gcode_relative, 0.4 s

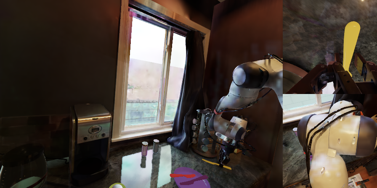R 374 -307 13, 14 10 -98, -58 81 0, 31. Camera 41 577 528, 86 -51 -10, -50 -86 8

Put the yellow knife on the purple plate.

G91 G1 X1.4 Y-1.0 Z-0.8 A0.1 B-0.5 C0.2 S0.0
